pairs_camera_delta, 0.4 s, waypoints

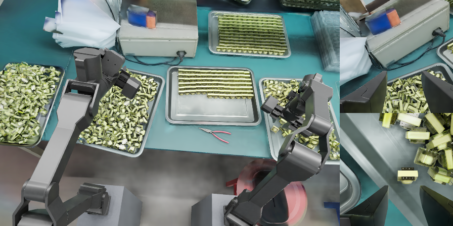R 421 41 869, 0 42 91, 78 57 -26, 31. L -160 -149 701, 20 -56 81, 84 52 15, 33. Camera 853, 2 -44 -90

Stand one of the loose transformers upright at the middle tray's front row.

R: position x=+1 y=+3 z=+3 rotation rx=+0.1 ry=+0.1 rz=+0.3 grip=+1 | L: position x=-3 y=+4 z=+2 rotation rx=-1.3 ry=-0.1 rz=-1.6 grip=+1
